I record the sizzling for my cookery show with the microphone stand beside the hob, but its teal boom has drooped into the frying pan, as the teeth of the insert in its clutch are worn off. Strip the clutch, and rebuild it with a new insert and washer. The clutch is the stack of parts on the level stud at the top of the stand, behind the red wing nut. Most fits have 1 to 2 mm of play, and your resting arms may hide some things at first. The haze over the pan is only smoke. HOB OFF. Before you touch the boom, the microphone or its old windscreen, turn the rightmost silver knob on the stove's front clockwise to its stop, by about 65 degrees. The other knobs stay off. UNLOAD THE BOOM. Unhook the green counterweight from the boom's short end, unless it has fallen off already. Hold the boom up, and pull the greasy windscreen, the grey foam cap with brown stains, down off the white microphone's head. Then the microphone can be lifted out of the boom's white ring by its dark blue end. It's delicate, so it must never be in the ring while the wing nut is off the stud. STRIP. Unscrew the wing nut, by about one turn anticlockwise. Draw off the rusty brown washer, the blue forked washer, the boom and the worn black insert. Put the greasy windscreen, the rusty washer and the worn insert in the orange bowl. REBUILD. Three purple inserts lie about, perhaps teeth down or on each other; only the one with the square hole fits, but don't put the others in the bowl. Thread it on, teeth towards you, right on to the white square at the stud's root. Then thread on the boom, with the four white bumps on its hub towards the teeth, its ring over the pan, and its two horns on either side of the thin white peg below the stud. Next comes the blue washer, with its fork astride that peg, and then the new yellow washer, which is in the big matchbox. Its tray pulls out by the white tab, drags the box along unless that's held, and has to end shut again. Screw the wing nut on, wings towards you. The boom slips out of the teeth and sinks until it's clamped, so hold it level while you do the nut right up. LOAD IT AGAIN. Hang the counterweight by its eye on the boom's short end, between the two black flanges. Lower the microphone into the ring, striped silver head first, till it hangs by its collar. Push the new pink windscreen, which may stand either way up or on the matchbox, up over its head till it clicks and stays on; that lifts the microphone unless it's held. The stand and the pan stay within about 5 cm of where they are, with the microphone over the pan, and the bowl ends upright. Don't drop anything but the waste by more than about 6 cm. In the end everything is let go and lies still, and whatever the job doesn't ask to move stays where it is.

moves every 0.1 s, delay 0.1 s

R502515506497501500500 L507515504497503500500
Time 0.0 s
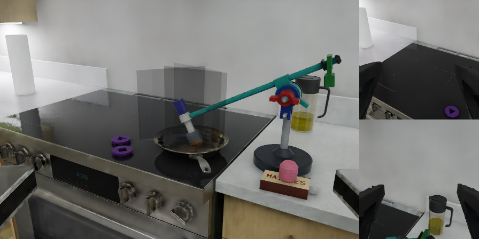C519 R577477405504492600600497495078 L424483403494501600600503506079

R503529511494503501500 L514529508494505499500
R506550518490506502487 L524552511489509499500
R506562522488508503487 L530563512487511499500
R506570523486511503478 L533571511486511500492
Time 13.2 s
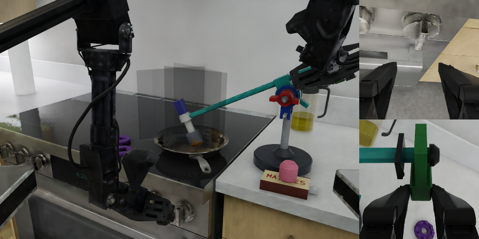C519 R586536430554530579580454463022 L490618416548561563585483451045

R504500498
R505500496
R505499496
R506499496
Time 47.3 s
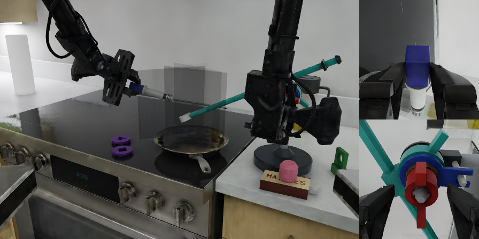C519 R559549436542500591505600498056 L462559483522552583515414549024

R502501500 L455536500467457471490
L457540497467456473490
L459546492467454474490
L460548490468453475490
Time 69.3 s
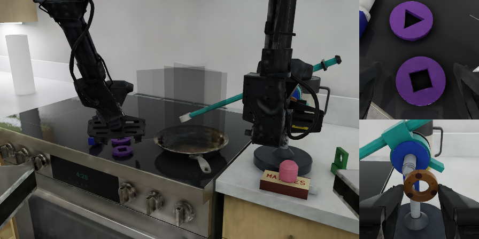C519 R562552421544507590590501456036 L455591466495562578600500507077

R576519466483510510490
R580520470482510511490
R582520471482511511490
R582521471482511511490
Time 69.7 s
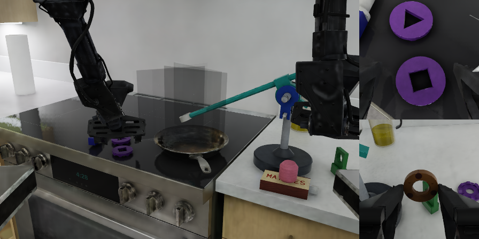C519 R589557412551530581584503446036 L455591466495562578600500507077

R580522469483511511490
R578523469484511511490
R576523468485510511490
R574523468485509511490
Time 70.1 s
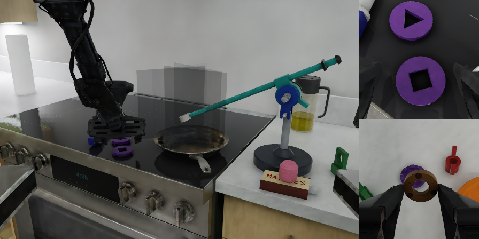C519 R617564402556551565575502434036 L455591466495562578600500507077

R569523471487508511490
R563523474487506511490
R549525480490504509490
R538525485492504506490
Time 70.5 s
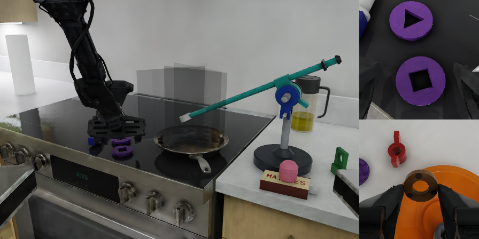C519 R639572393554567552568501427036 L455591466495562578600500507077

R520528493495502504490
R510529496497501502490
R505520498
R503511499
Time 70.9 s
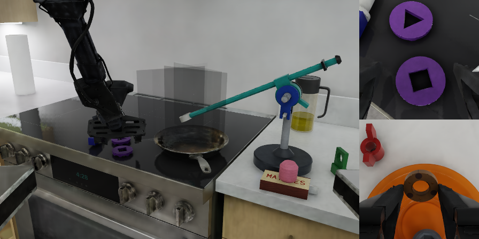C519 R643579392552570548567501426036 L455591466495562578600500507077

R503506498
R504505498
R504505498
R503504498
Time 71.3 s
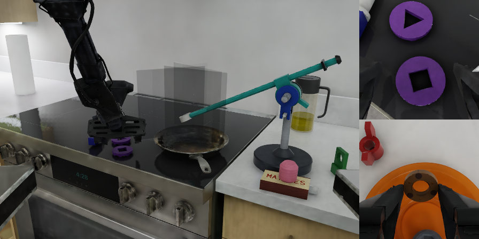C519 R643580392552570548567501426036 L455591466495562578600500507077

R503504498
R502503498
R502501499
hold
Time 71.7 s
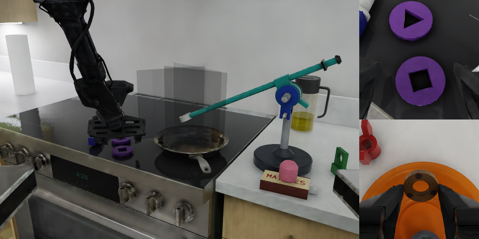C519 R644581392552571548567500426036 L455591466495562578600500507077

hold
hold
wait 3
R500500500500500501518
R500500501500500500518
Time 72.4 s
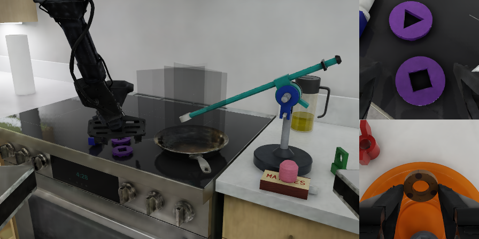C519 R644581392552571548567500426040 L455591466495562578600500507077

R500500499500500500513
hold
hold
hold
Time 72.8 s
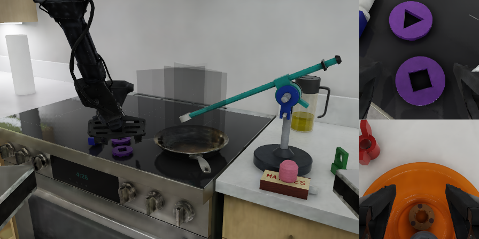C519 R644581392552571548567500426053 L455591466495562578600500507077

hold
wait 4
R492488504501499499500
R483478507503498497500
R462470517507494494500
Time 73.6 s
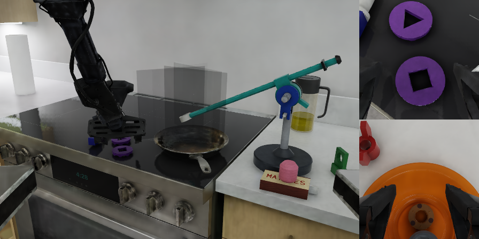C519 R643578392553569548567500426053 L455591466495562578600500507077

R443468526510491491500
R429473530511490490507
R425476529512490490507
R424479525511490491507
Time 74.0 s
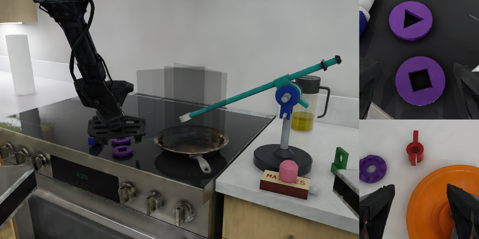C519 R621568402554555563575502434059 L455591466495562578600500507077

R424482521511490491500
R425484518510490491507
R425484517511490491506
R426485516512491491505
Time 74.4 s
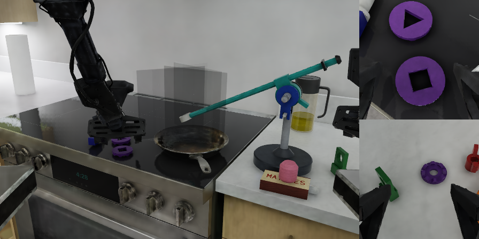C519 R595561409550540577583503445067 L455591466495562578600500507077

R426484518513491491500
R427484519514492490500
R428483521515492490500
R441482528516495490500
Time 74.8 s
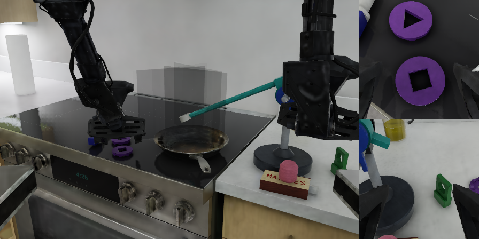C519 R568555417544519588589502455068 L455591466495562578600500507077

R455482533516497490500
R478487534512499493500
R494492532508500495500
R506497531504500498500
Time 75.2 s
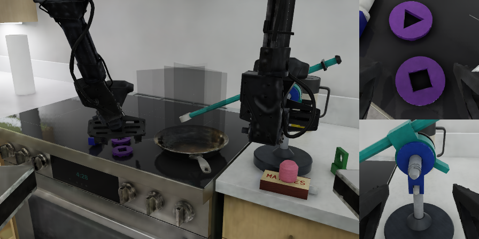C519 R557550428542501591591500458068 L455591466495562578600500507077

R512500530
R510501524
R506501518
R503501514
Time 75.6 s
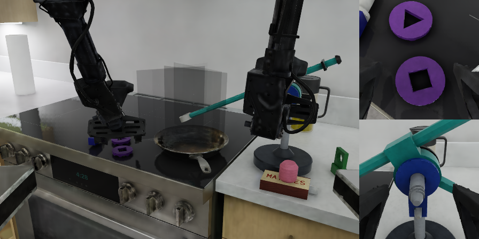C519 R562549436544499590590500456068 L455591466495562578600500507077

R502502512
R501501508
R500501504
R498501502
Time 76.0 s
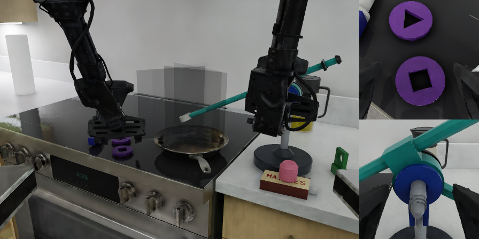C519 R563549439543499590590500457068 L455591466495562578600500507077

R497501502
R498501501
R498501501
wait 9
R500501499499500500471
R499501499500500500471
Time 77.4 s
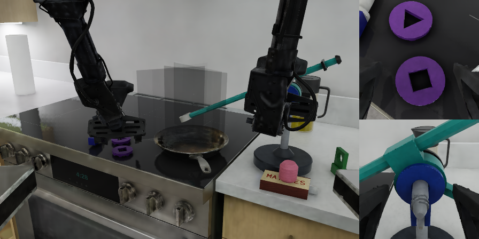C519 R562550439543500590590500457057 L455591466495562578600500507077

R500499500500501500482
R499499500500500500489
R500499500500500500489
R499500500500500500489
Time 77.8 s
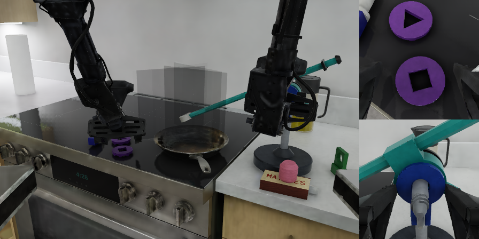C519 R562550439543500590590500457051 L455591466495562578600500507077

R497499498
R497498496
R496498494
R495498492
R496498493
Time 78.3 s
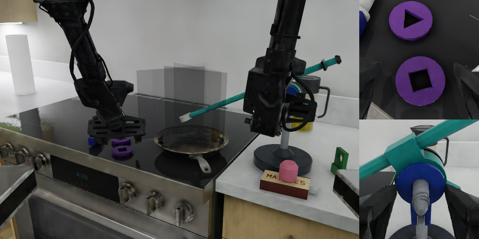C519 R561550438544500590590500456051 L455591466495562578600500507077

R495498492
R495498492
R495498492
R495498492
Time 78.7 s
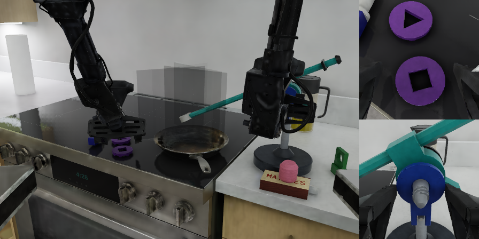C519 R560550436544500590590499456051 L455591466495562578600500507077

R494498491
R495498492
R495497492
R495498491
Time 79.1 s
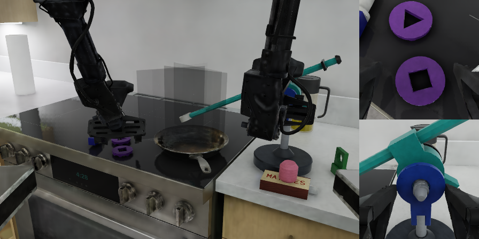C519 R559550434544500590590499456051 L455591466495562578600500507077

R495497492
R494497492
R495498491
R495497492
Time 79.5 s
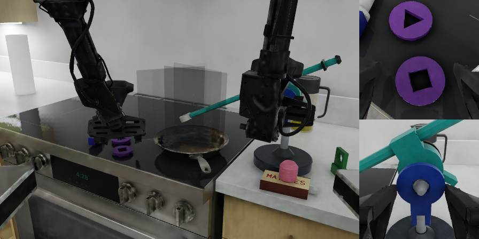C519 R558550432544500590590499456051 L455591466495562578600500507077

R495498491
R495498491
R496498492
R496497492
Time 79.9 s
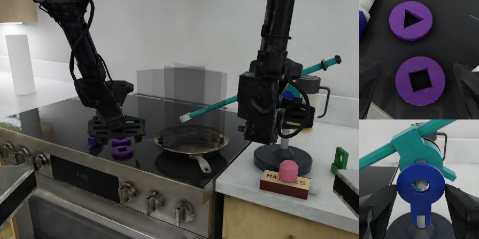C519 R557550429543500590590499457051 L455591466495562578600500507077

R496497491
R496497492
R497497495
R499497497
